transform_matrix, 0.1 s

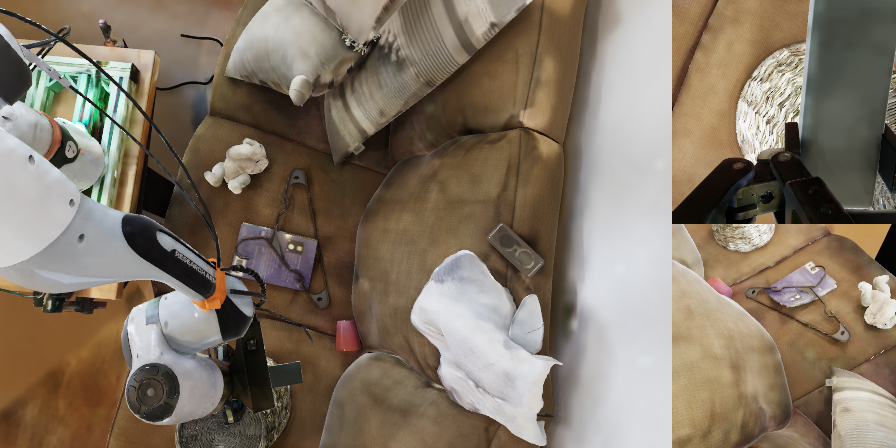R 443 -421 509, 14 -16 -98, 33 -92 19, 44. Camera 612 -225 1406, -2 15 -99, 100 10 0
matrix: 0.933 0.331 0.142 0.443 0.351 -0.923 -0.156 -0.421 0.079 0.195 -0.978 0.509; gripper: 0.044

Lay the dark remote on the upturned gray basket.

matrix: 0.946 0.289 0.145 0.424 0.311 -0.937 -0.161 -0.457 0.089 0.198 -0.976 0.510; gripper: 0.004
